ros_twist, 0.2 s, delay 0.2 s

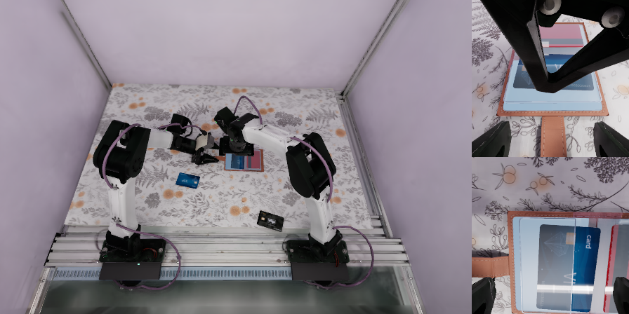R 362 -29 58, 24 2 -97, 0 -100 -2, 81. L 361 48 40, -2 -90 -44, -100 2 1, 58. Camera -110 4 850, 49 -4 -87, 0 -100 4

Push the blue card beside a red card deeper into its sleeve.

right_twist: {linear: {x: 0.002, y: 0.000, z: -0.001}, angular: {x: 0.00, y: 0.00, z: 0.00}}
right_gripper: {position: 0.081}
left_twist: {linear: {x: 0.000, y: 0.003, z: 0.001}, angular: {x: 0.00, y: 0.00, z: 0.00}}
left_gripper: {position: 0.058}
